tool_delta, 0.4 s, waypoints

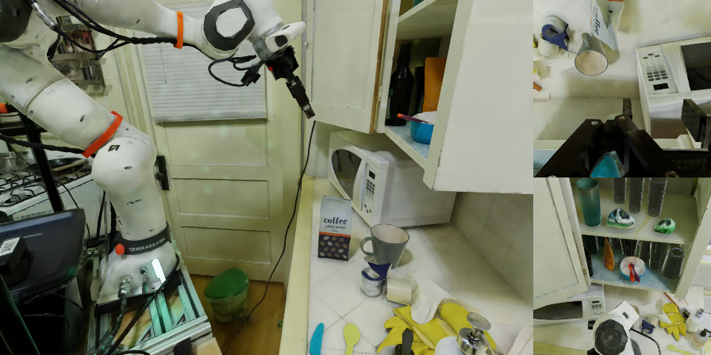R 110 98 713, 50 87 6, 3 -9 100, 51. Camera 529, -1 37 93, 100 4 0

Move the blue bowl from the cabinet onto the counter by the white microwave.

R431459513505491516496
